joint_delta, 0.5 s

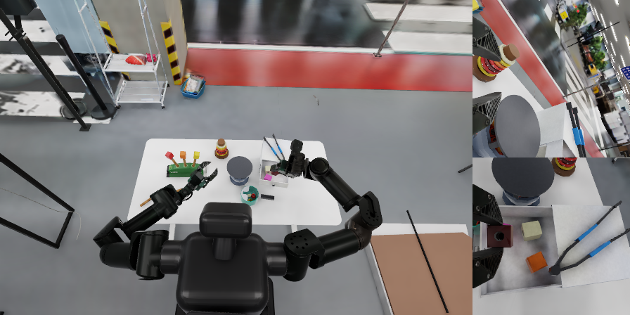R joints -69 -69 66 -106 -147 37 -59, 493 -249 219, 39 20 -90, -17 -94 -28, 30. L joints -18 52 -42 -121 28 20 11, 530 86 199, 82 -51 -25, -57 -74 -36, 43. Camera -169 -22 1339, 55 -1 -83, 1 -100 2

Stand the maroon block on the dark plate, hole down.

R575431480457632479827470 L439523468553430366305508
